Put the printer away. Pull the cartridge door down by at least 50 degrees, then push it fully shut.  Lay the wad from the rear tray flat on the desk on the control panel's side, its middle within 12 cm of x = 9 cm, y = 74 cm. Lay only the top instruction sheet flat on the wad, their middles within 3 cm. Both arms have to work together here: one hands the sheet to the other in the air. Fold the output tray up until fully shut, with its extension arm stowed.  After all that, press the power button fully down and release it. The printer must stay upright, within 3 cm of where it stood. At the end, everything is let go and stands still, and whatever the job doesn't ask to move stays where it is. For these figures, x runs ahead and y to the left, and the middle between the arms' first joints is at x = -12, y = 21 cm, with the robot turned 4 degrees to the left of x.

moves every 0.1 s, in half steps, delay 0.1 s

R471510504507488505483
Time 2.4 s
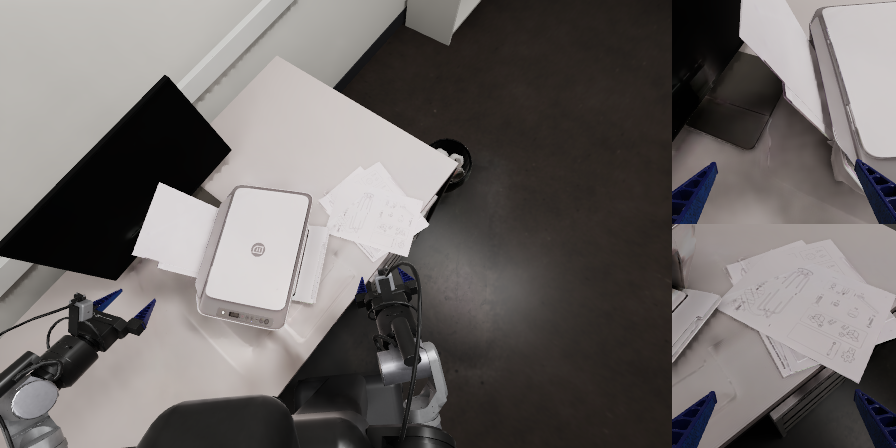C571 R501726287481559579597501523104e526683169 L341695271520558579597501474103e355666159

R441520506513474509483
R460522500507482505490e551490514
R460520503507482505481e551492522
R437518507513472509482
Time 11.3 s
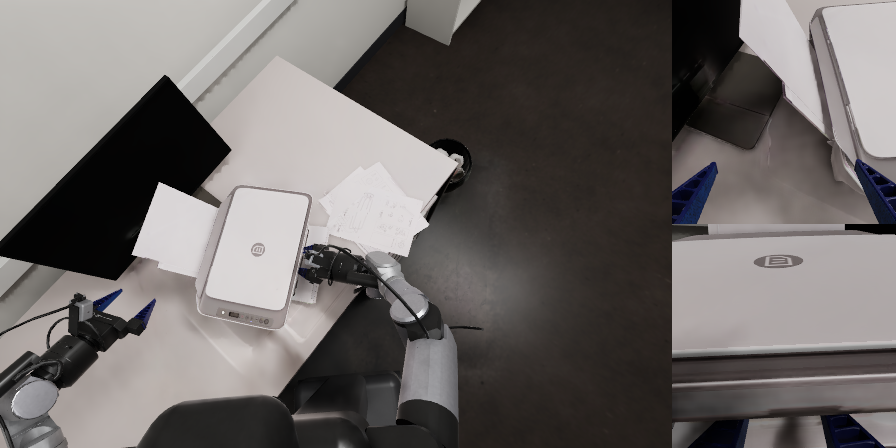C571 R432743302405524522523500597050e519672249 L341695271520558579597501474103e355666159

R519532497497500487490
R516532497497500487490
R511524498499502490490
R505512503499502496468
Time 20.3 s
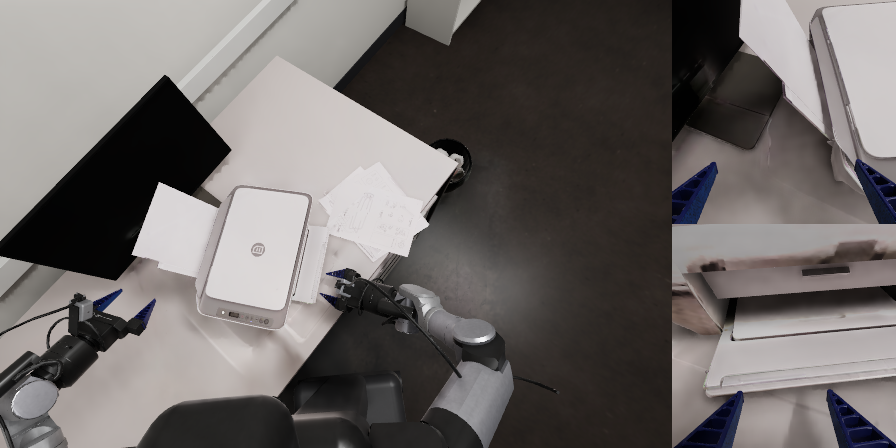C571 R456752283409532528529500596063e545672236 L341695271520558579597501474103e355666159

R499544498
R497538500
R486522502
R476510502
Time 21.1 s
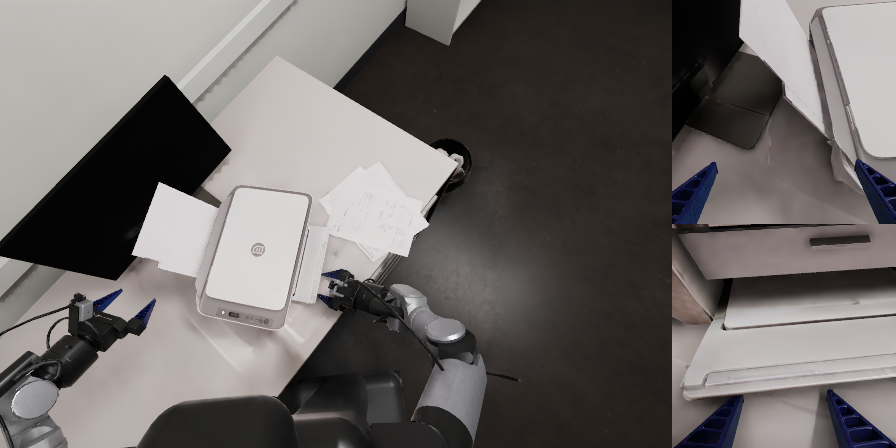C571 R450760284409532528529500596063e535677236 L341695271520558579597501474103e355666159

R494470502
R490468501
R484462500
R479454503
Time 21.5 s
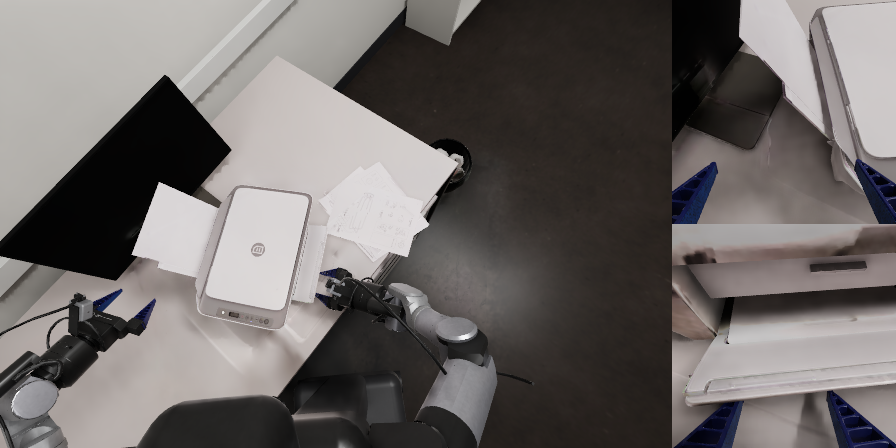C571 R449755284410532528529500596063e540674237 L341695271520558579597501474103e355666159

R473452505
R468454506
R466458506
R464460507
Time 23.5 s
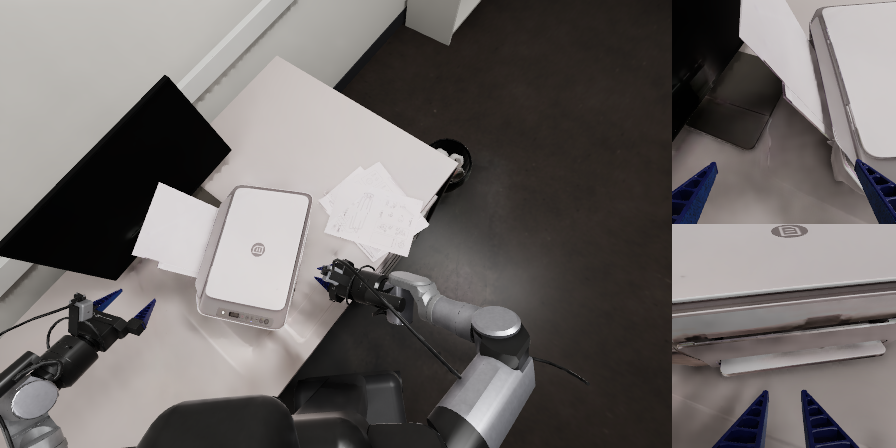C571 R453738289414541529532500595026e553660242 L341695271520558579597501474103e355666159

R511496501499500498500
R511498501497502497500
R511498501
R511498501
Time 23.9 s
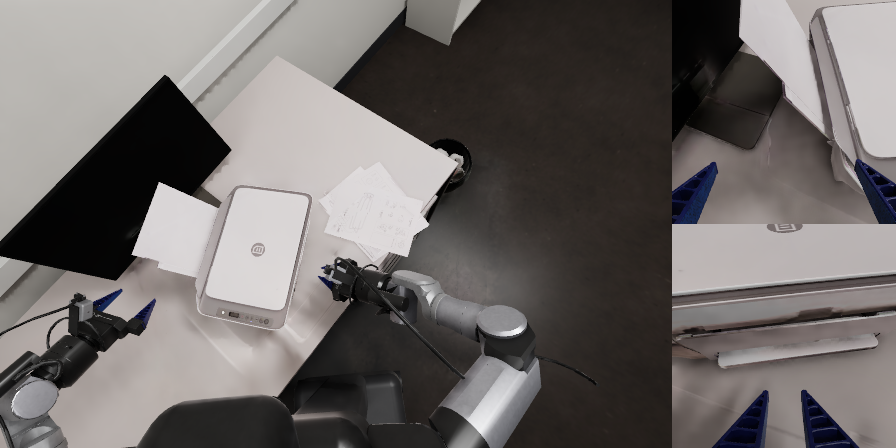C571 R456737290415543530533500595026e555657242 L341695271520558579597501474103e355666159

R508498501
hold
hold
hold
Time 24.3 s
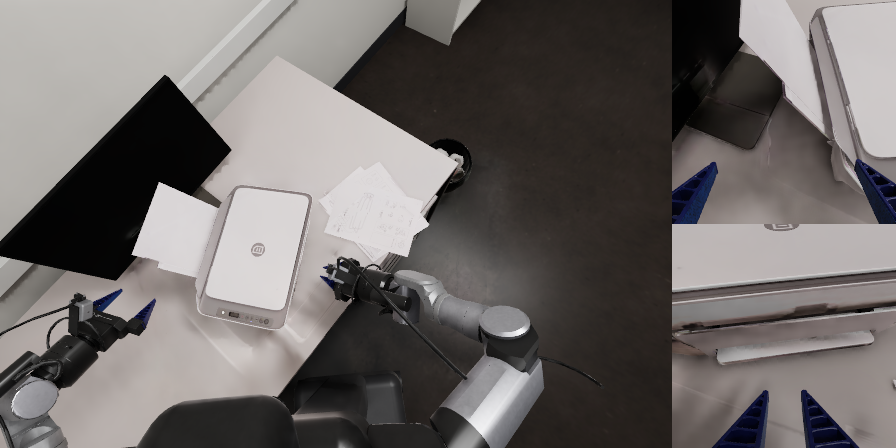C571 R457737290415544530533500594026e556657242 L341695271520558579597501474103e355666160

hold
L503498513501498492500e494502511
L508488543501494473500e482504540
L514476578502492453500e466504571
L513466595501490446500e464498587
L507464584499490453500e469494580
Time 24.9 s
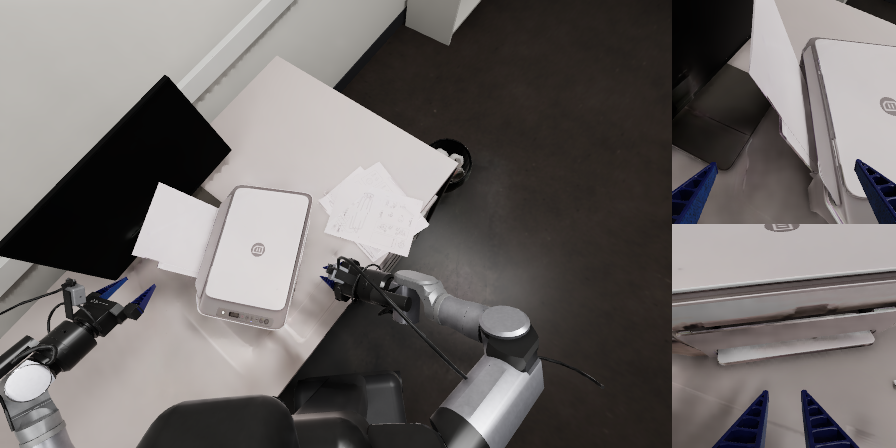C571 R457737290415543530533500594026e556657242 L343692282530551580595477479103e351666168

L504470557499494469500e481494554
L501488523500498487500e493496522
L501500504
hold
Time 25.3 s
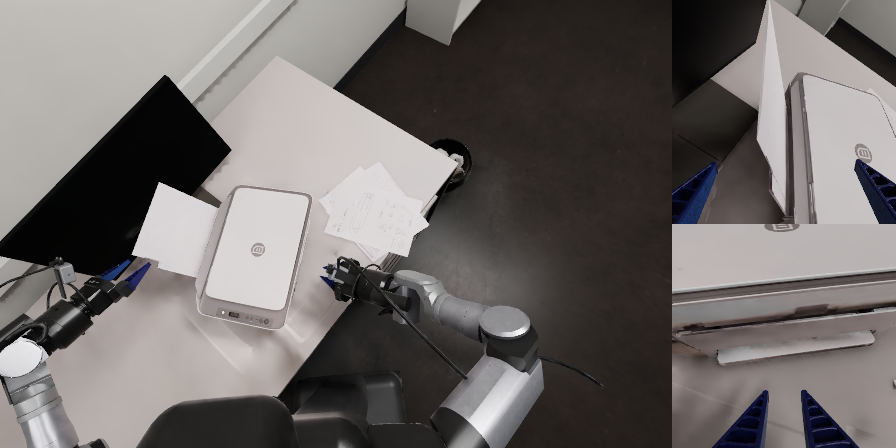C571 R457737290415543530533500594026e556657242 L344687291536545582590460483103e347665178

hold
hold
L509510519500500500464
L516518534500500500464
L519518534500500500477
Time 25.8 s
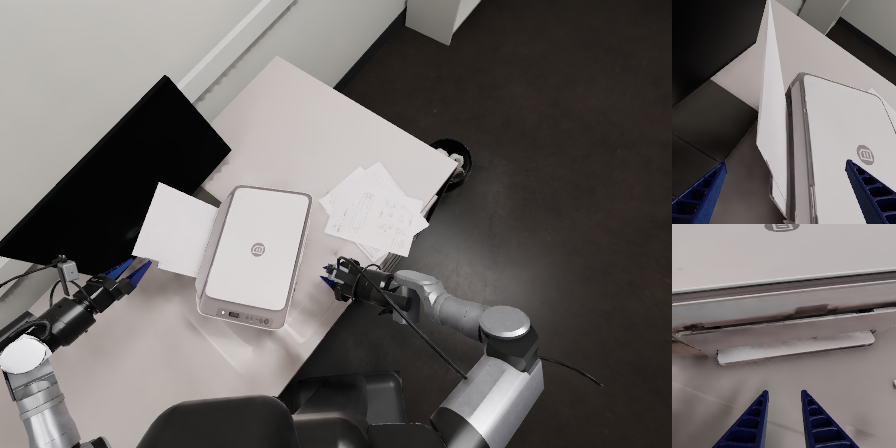C571 R457737290415543530533500594026e556657242 L345689294536546581590460483081e347666180

L511512519500500500495
L509510516500500500463
L507510518500500500463
L510510518500500500477
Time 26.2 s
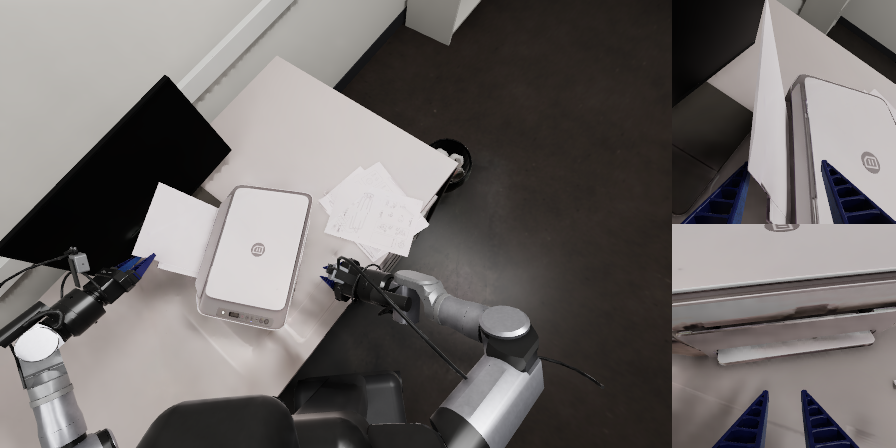C571 R457737290415543530533500594026e556657242 L347691298536546581590460482045e348667183

L507508515500500500495
L508506512
L504506510
L504506510
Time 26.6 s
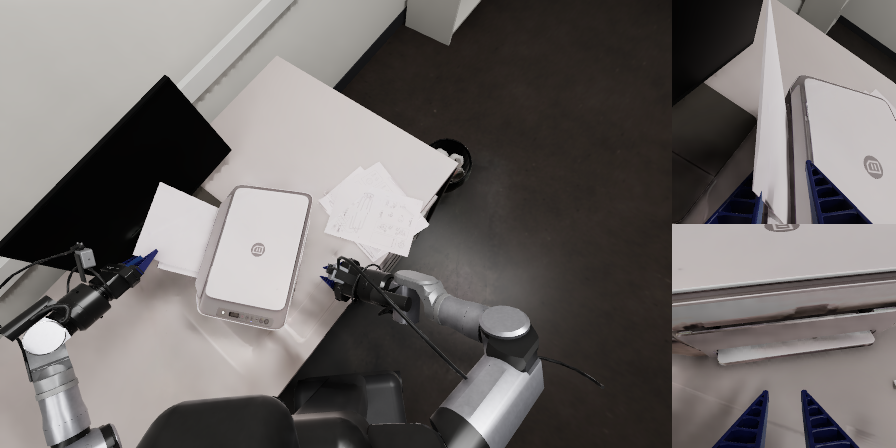C571 R457737290415543530533500594026e556657242 L349693301536546581590460482031e348668186

L505506509
L505504509
L504504507
L504502505500500500469
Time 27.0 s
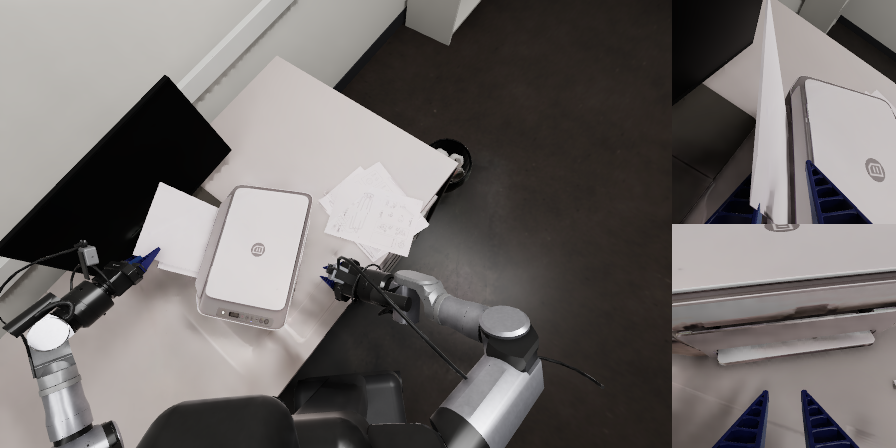C571 R457737290415543530533500594026e556657242 L349694302536546581590460482031e348668187

L501500502500500500469
L501500502500500500483
hold
hold
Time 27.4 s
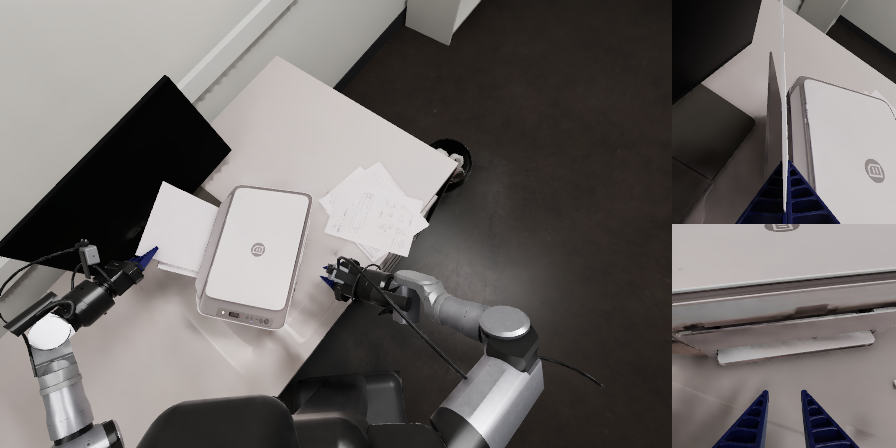C571 R457737290415543530533500594026e556657242 L350694303536546581590460482002e348668188

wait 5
L481468506e488486510
L444394514e462448536
L418320518e445414553
L434332512506498500498e457424542
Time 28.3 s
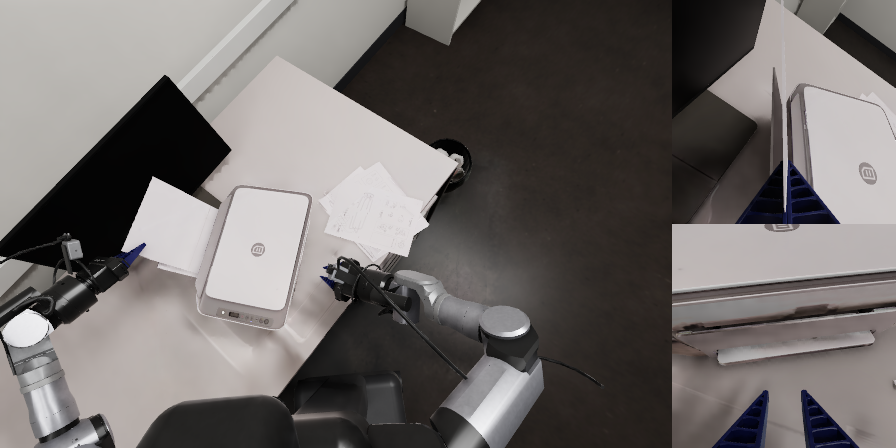C571 R457737290415543530533500594026e556657242 L344681304537547580590460482002e345663191

L471418504e483466517
L499484498
L504496499
L506494500
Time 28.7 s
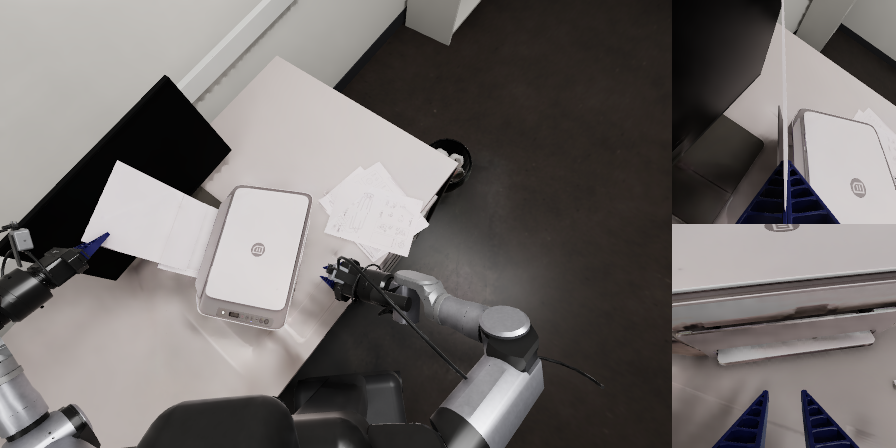C571 R457737290415543530533500594026e556657242 L337666305535546581590461483002e340654196

L506496500
L504496499
hold
hold
hold
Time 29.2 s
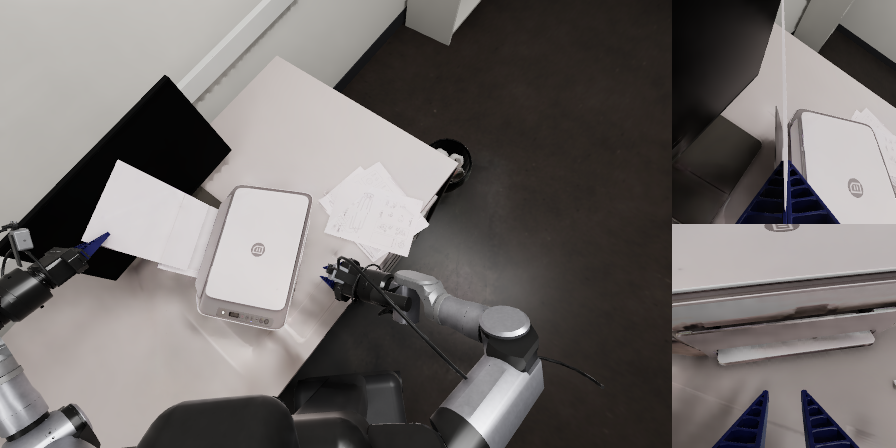C571 R457737290415543530533500594026e556657242 L337665305536546581590460482002e340655195

hold
L500506494500498494499e503506495
L503524482500496479498e510524481
L502548459499490459499e521544463
L490566437499482440499e534560441
L474570414502474429498e548566424
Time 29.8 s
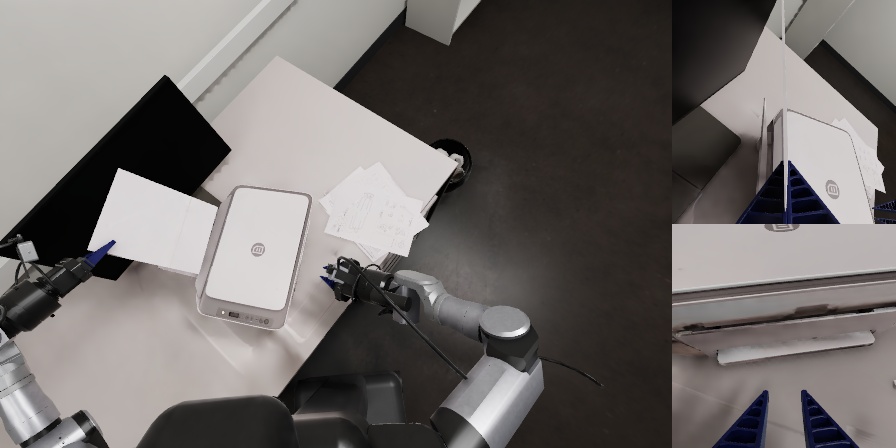C571 R457737290415543530533500594026e556657242 L339671299542536583579441486002e344661190

L451570392506464424499e561564408
L430566367510454423499e573556397
L411562345512446429498e581542392
L399554325512442437499e585528397
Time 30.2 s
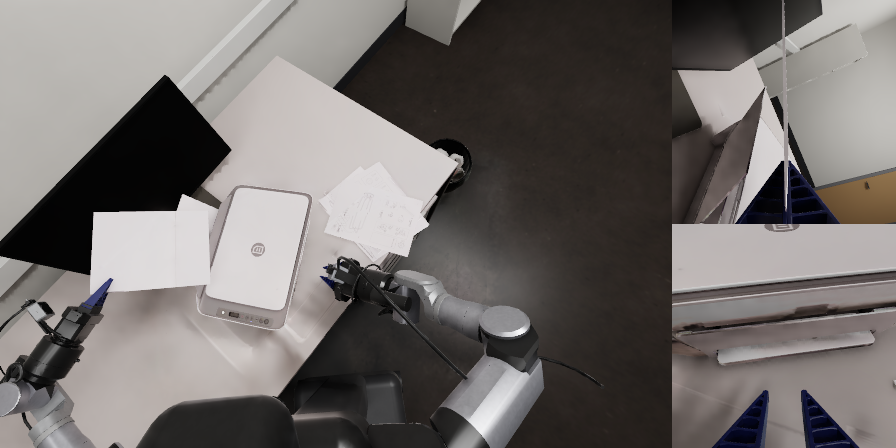C571 R457737290415543530533500594026e556657242 L328684275530508595538407496002e357673171

L403544317512442450498e583514410
L418534325511448461498e576504423
L441524355509458474499e559498443
L467512410504474486499e538496464
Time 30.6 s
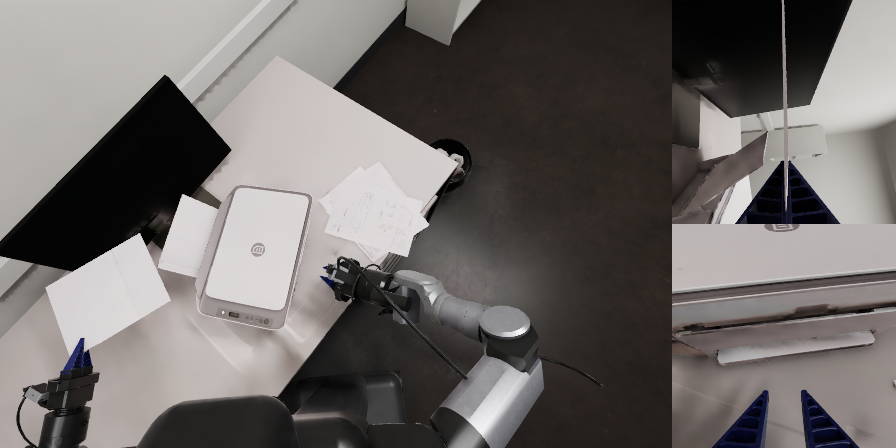C571 R457737290415543530533500594026e556657242 L310692240491494599505400494002e373676154

L487506464499490496498e515498487
L496500493
hold
hold
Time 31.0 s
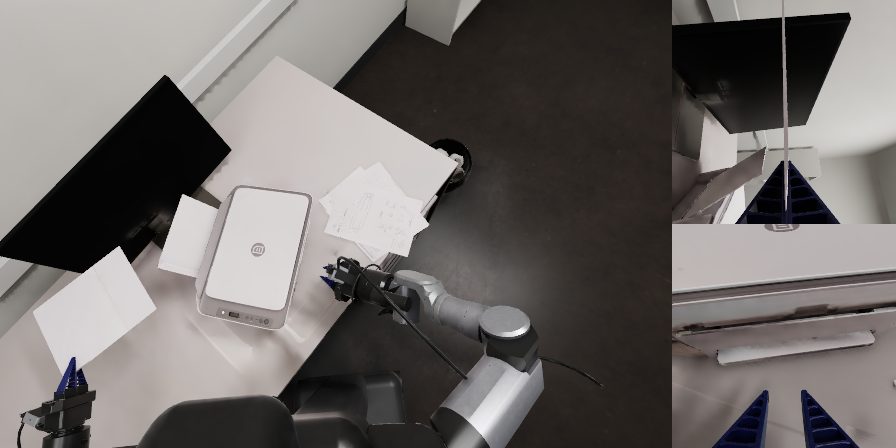C571 R457737290415543530533500594026e556657242 L307693232483494598502400494002e377676150

hold
L504530489495498494498e505498493
L509600452480490477499e513484473
L523680398460480460499e524468448
L542718347448476455499e531458438
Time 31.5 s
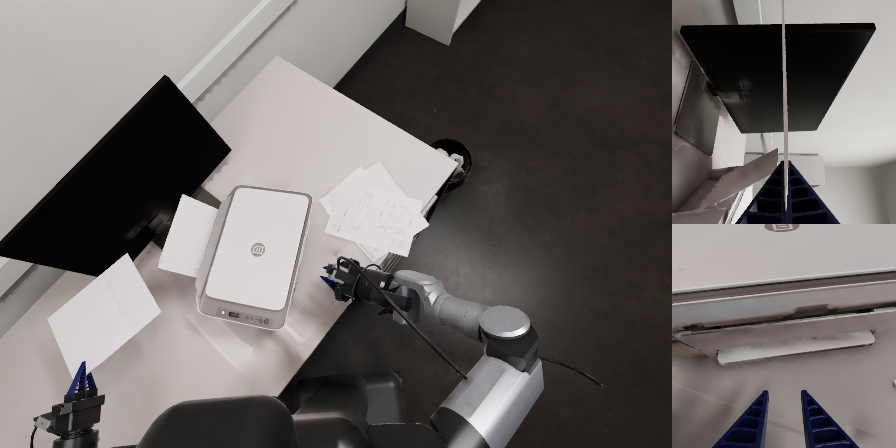C571 R457737290415543530533500594026e556657242 L308706225478505597491400503002e378674147

L558696328449476459499e529458445
L548630369462482472499e523468462
L526552441482494489499e510484484
L508508491
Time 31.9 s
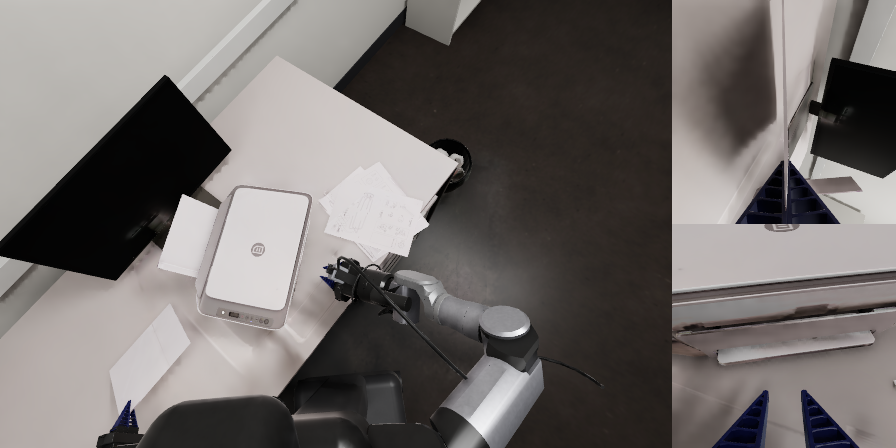C571 R457737290415543530533500594026e556657242 L317739197470539587466410528002e383667138

hold
hold
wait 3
L502516499
L503530497501500502499
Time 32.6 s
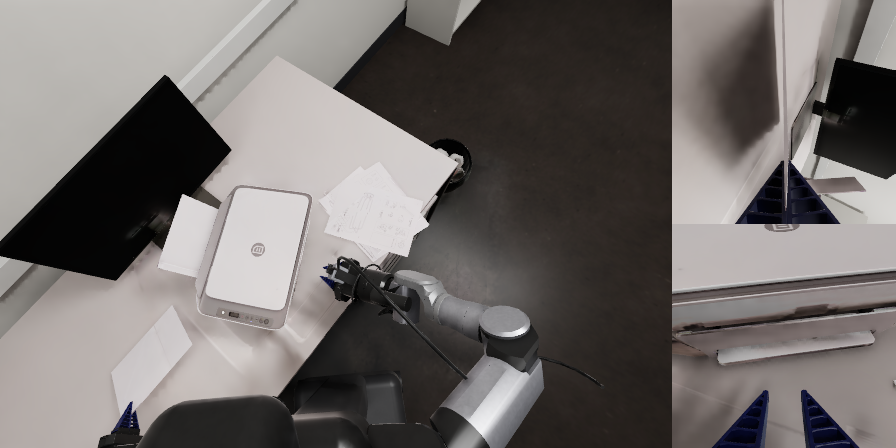C571 R457737290415543530533500594026e556657242 L318740197470540587466411529002e383667138

L506536498489502509514
L505534496476506515508
L512534495472508516513
L513534497471508515508
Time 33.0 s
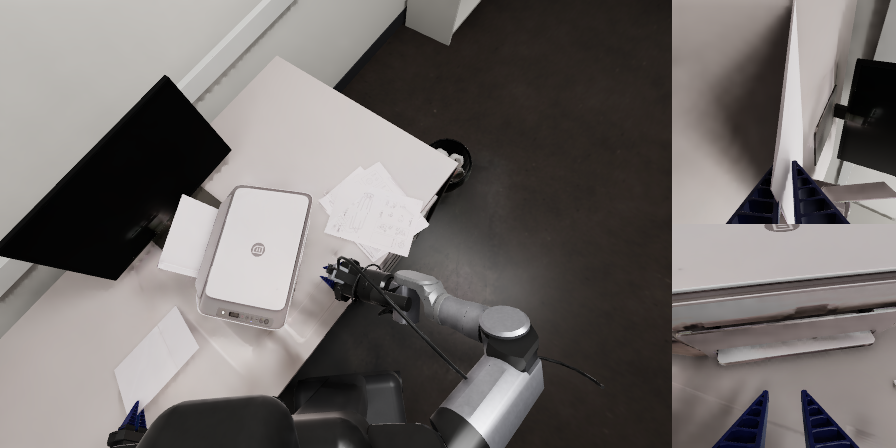C571 R457737290415543530533500594026e556657242 L318747196469547583474412540012e384668138

L513550500469506503518
L510562502469504492514
L507538505482502494507
L511510482
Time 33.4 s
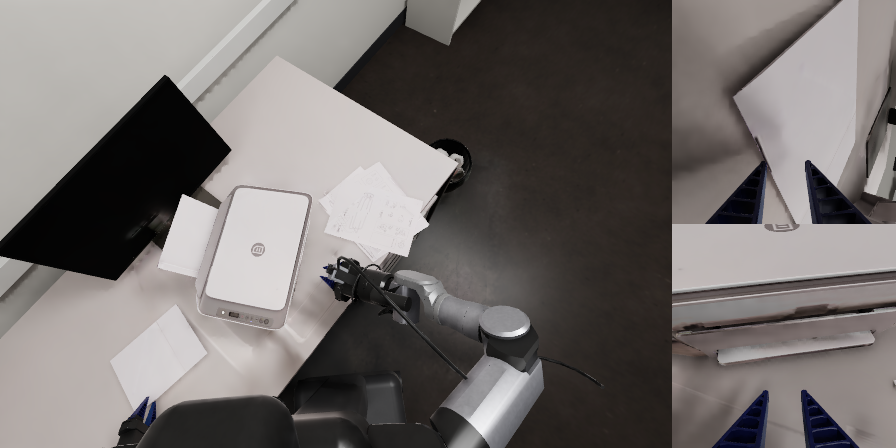C571 R457737290415543530533500594026e556657242 L320757195471563572477422559031e384665136

L517502462e509490489
L513502454e508490491
L510504475
L507502481
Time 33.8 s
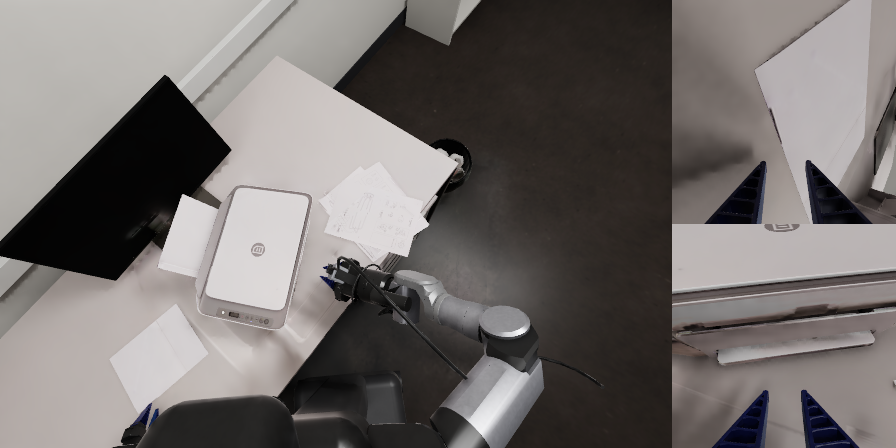C571 R457737290415543530533500594026e556657242 L323758190471564571477423560031e385663135

L509500479
L505500475
L504500480
L503500485
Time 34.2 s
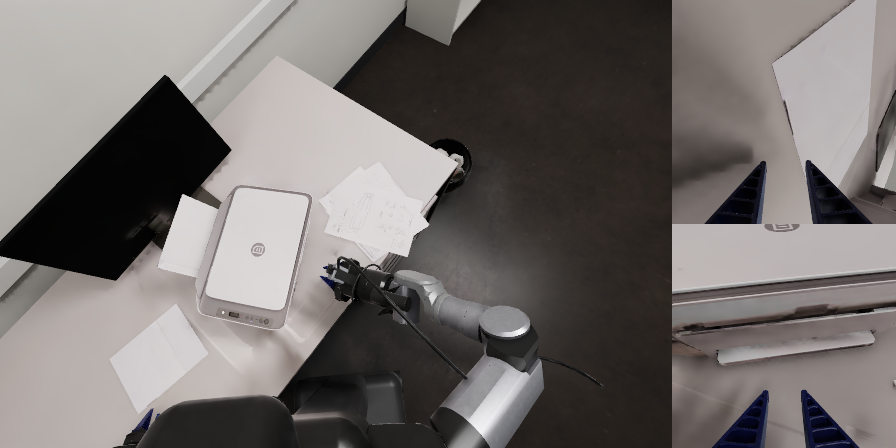C571 R457737290415543530533500594026e556657242 L325758186471564571477423560031e386663134

L504500486
L501500486
L501502486
L502500487
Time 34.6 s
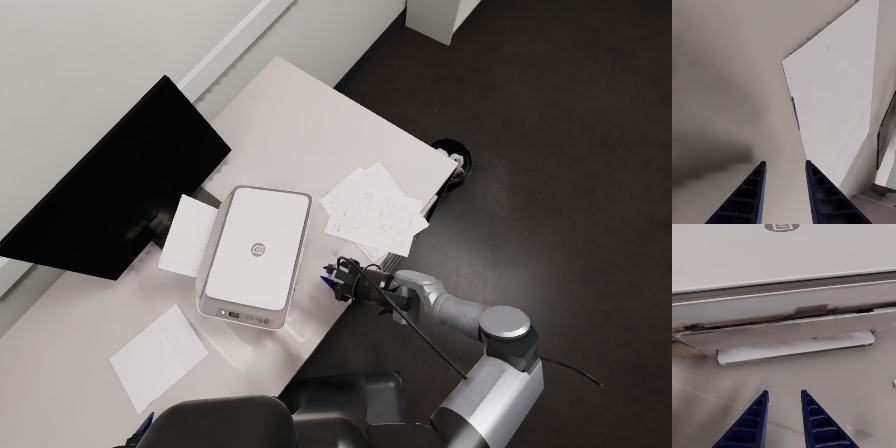C571 R457737290415543530533500594026e556657242 L325758184471564571477423560031e386663134

L501500492
L499500496
hold
hold
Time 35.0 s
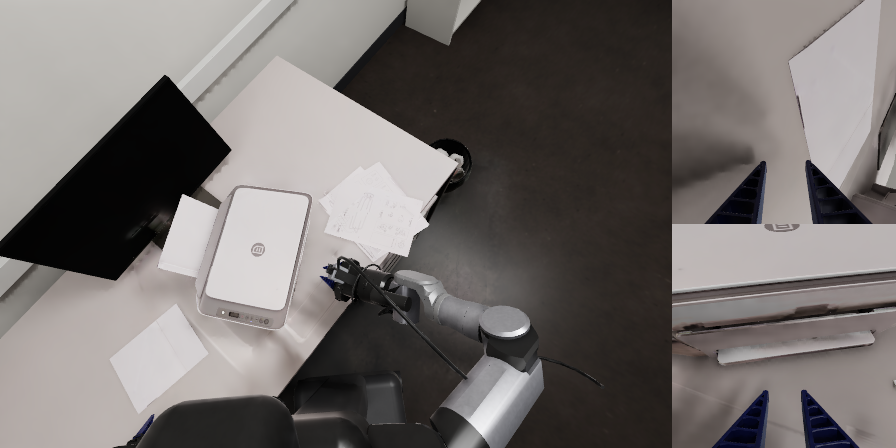C571 R457737290415543530533500594026e556657242 L326758183471564571477423560031e387663134

hold
R504504505497502497500e500496503
R513512515492508494500e498496504
R528524529488518489500e500496503
R542534543484528485500e500498503
R557540554480538483500e500496503
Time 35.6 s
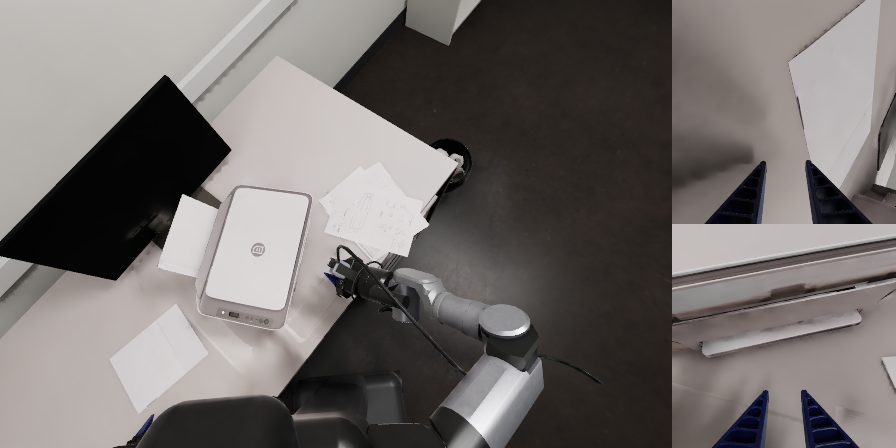C571 R461741294421551534542505590026e555656242 L326758183471564571477423560031e387663134

R571540560477546483500e500496503
R586540560476554481500e498496504
R599536562477558480500e498494507
R608526560480564483500e498494507
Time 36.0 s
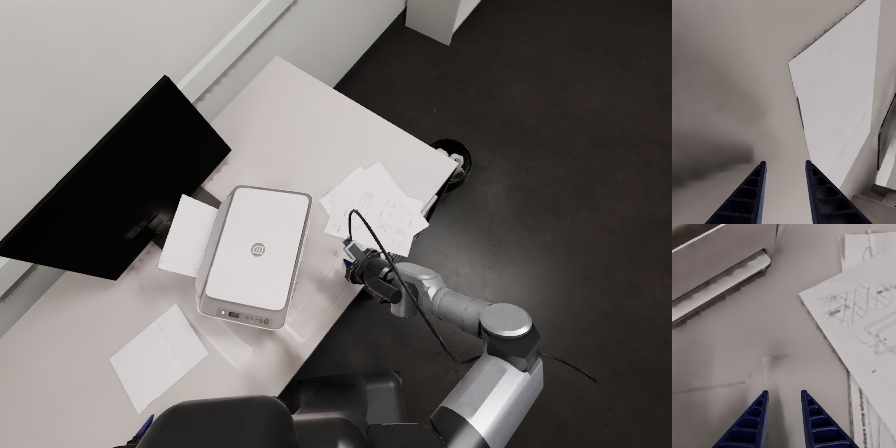C571 R478750306445568548573512567026e555656243 L326758182471564571477423560031e387663134

R617518555483568483500e498496504
R620508547487568485500e498496504
R616498540492568488500e498496504
R613492529495564488500e498496504
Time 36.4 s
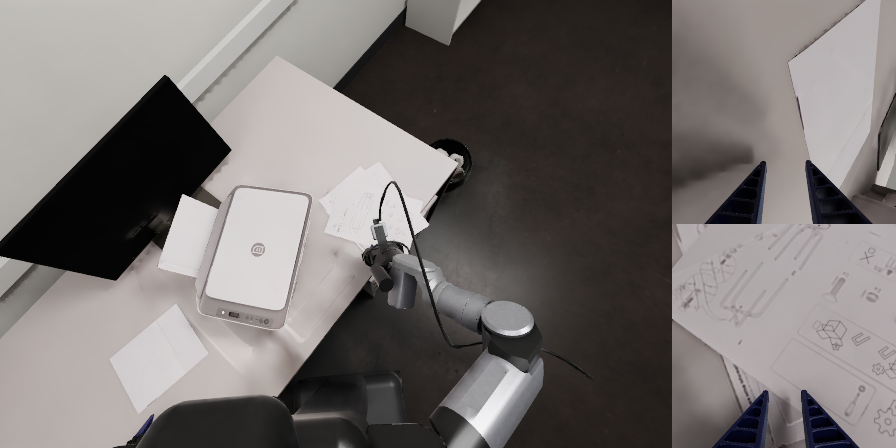C571 R503754316481579558597508521026e555655244 L326758183471564571477423560031e387663134

R603486522499560490500e498496504
R590482515501552492500e498496504
R573482508502542493500e500496503
R555484505503532495500e500498503
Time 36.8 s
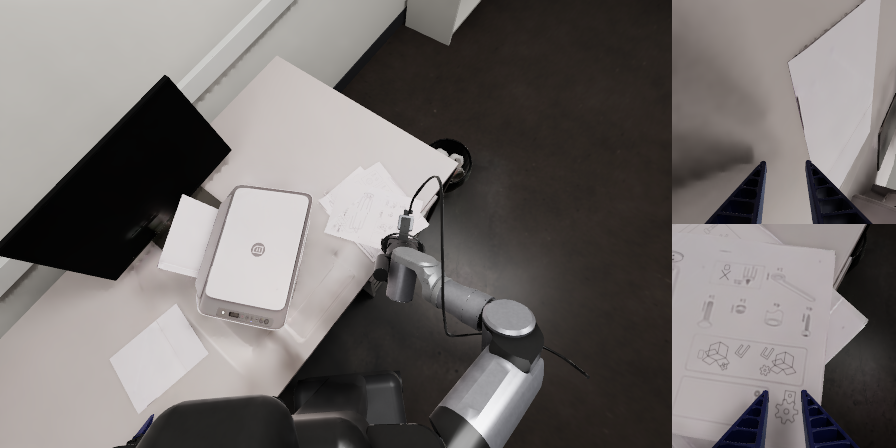C571 R523751320512580559598501479026e555654245 L326758183471564571477423560031e387663134

R531490502503518497500e498500501
R511496504502506499500e500500500
R504498502
hold
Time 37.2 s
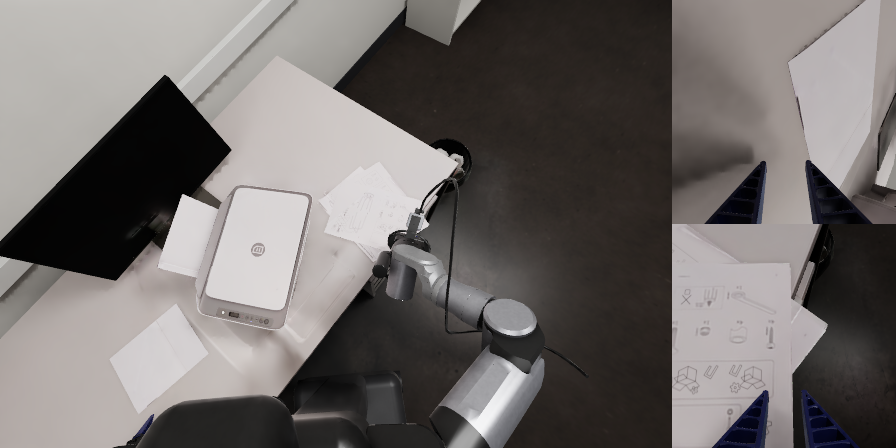C571 R529750320520579558595500468026e554654245 L326758183471564571477423560031e387663134

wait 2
R500520500500500500494
R500538497500500500495
R502538493
R503532495
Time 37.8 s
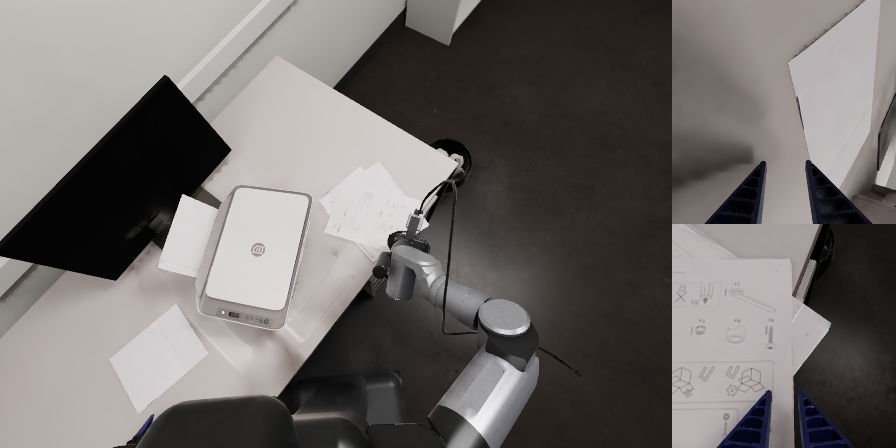C571 R529753321520579558595500468022e553656245 L326758183471564571477423560031e387663134

R500528497
R499526493
R500520494
R502518496
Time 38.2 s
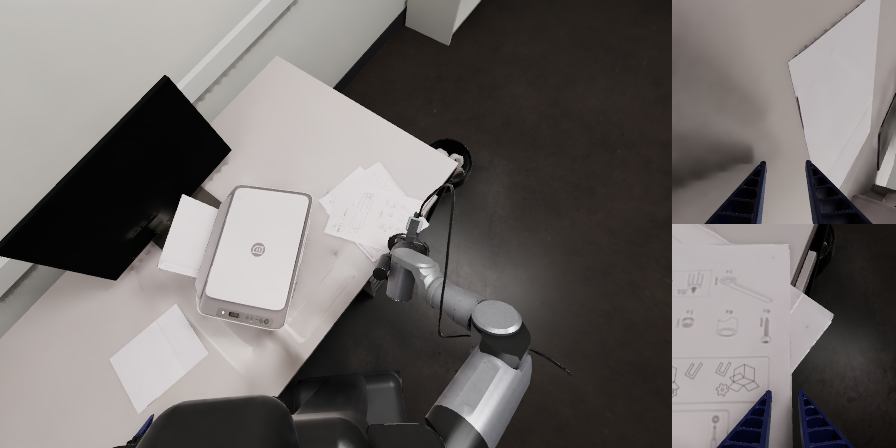C571 R529758320520579558595500468022e551659244 L326758183471564571477423560031e387663134

R500518497
R499514496
R499510496
R499510496
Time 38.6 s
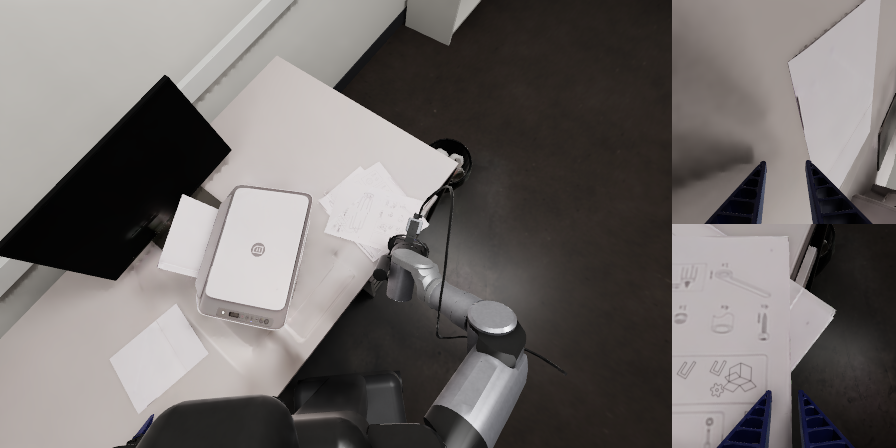C571 R529760321520579558595500468022e550660244 L326758183471564571477423560031e387663134

R499510496
R499510496
R499510496
R499508496
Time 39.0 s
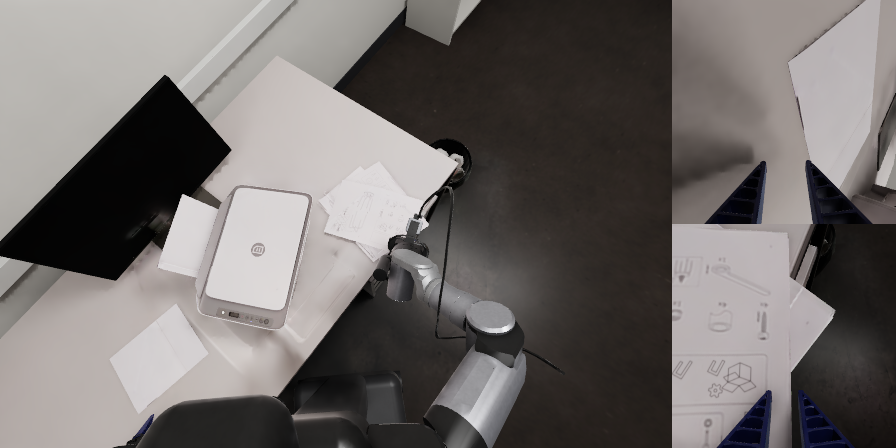C571 R529761321520579558595500468022e549661244 L326758183471564571477423560031e387663134

R498508494500500500478
R498506494500500500478
R499506493498500501491
R499504496498500501492
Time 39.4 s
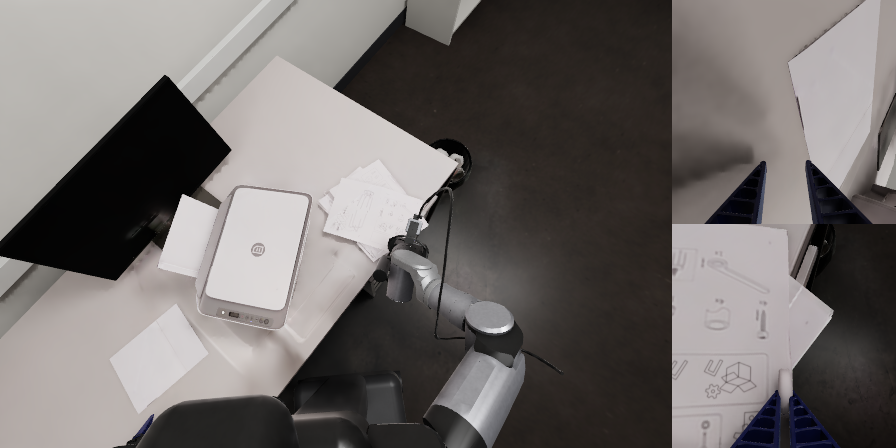C571 R529762321520578559595500468008e549661244 L326758183471564571477423560031e387663134

R499504496500500500492
R500504497500500500492
R499504496
hold
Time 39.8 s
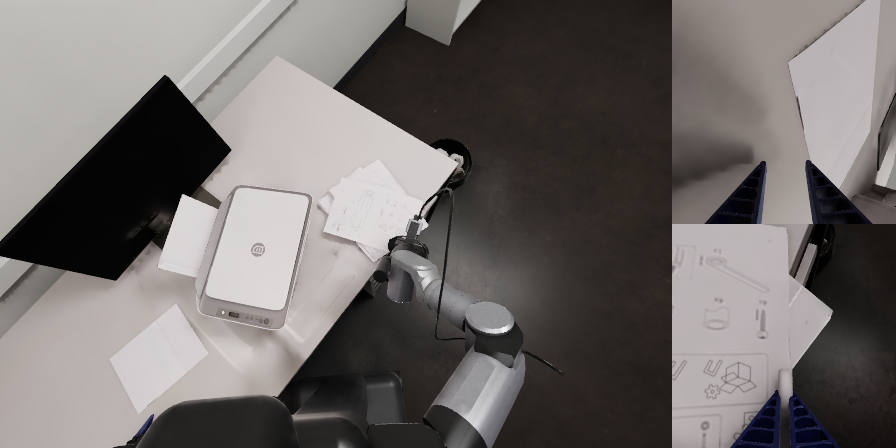C571 R529762320520579559595500468008e549661244 L326758183471564571477423560031e387663134

hold
hold
hold
hold
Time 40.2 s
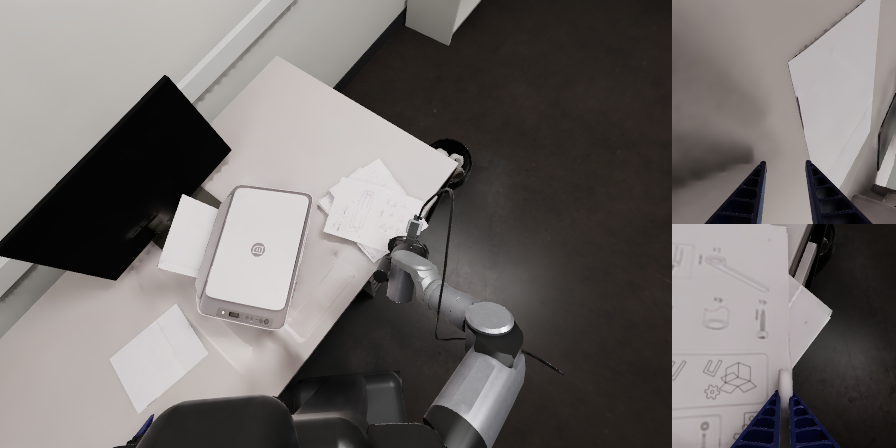C571 R529762320520579558595500468008e549661244 L326758183471564571477423560031e387663134

hold
hold
hold
hold
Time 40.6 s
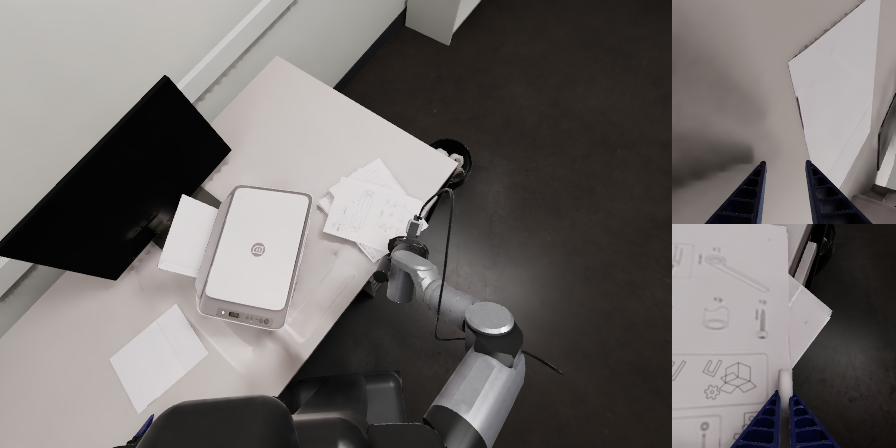C571 R529762320520579558595500468008e549661244 L326758183471564571477423560031e387663134

hold
hold
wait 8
R488454505
R475408508
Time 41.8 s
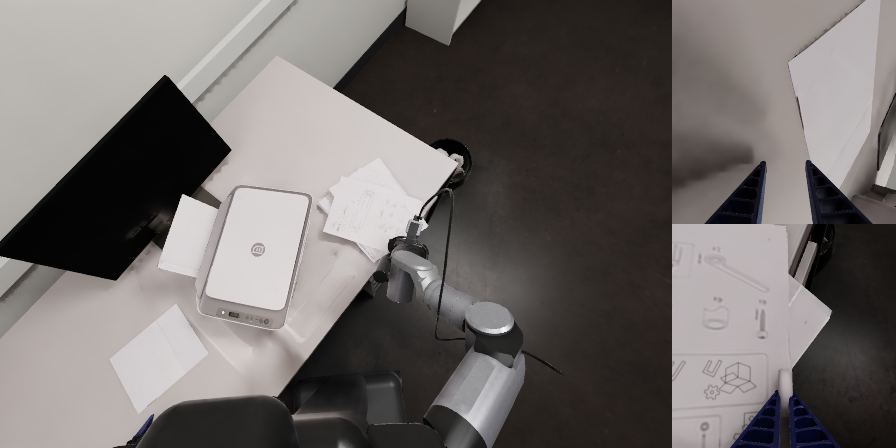C571 R529761319520579558595500468008e550660244 L326758183471564571477423560031e387663134

R470382523
R467384520
R482430516
R496474511
